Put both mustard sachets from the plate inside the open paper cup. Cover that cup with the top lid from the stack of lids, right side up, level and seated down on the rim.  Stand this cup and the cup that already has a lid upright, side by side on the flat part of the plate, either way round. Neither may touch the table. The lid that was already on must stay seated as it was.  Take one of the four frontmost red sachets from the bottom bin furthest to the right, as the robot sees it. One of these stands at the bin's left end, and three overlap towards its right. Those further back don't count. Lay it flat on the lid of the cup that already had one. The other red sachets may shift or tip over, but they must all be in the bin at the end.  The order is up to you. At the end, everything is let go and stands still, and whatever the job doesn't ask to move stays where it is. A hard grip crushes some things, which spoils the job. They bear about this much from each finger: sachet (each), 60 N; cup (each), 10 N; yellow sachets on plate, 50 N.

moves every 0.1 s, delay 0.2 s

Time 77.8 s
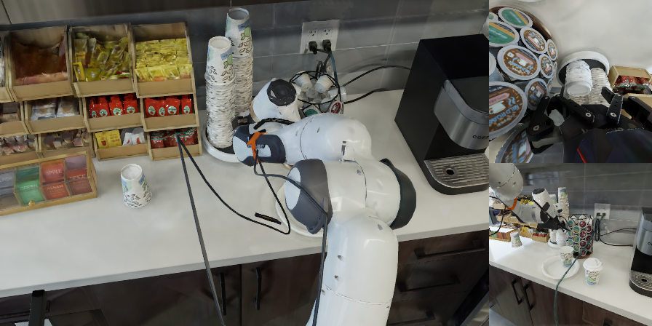C549 R504752513484582555404500472088e541659374

R498504511
R496507521
R495507522
R493510528
R493513531
R494514531
R495515530
R495515527
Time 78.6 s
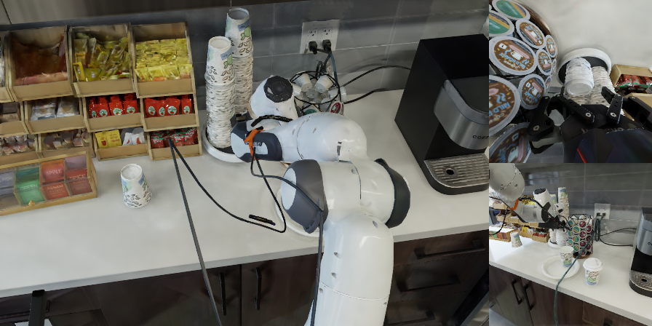C549 R503753517484582555404501472088e540662376

R496514524
R497513523
R498512522
R498512521
R498512519
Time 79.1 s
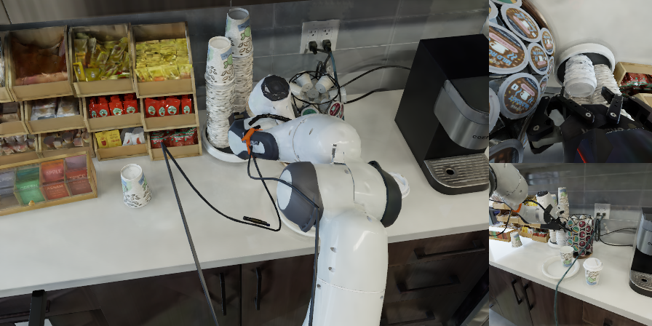C549 R501755521484582555404500472088e539667380

R498510517
R499509514
R500507513
R501507512
R501506511
